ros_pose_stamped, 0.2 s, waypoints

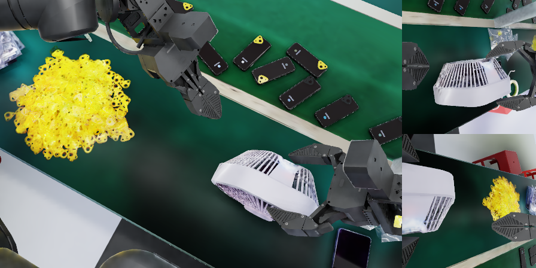R 287 -66 178, -13 67 -73, 98 0 -19, 107. L 351 95 203, -11 -63 -77, -98 18 0, 0. Camera 165 24 751, 24 12 -96, 46 -89 0
right_pose: {position: {x: 0.2867, y: -0.0662, z: 0.1779}, orientation: {x: -0.682, y: -0.631, z: -0.193, w: 0.314}}
right_gripper: {position: 0.1074}
left_pose: {position: {x: 0.3514, y: 0.0952, z: 0.2028}, orientation: {x: 0.603, y: -0.721, z: 0.219, w: 0.261}}
left_gripper: {position: 0.0000}

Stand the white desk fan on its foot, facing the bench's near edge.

right_pose: {position: {x: 0.2909, y: -0.0763, z: 0.2050}, orientation: {x: -0.681, y: -0.633, z: -0.197, w: 0.311}}
right_gripper: {position: 0.1078}
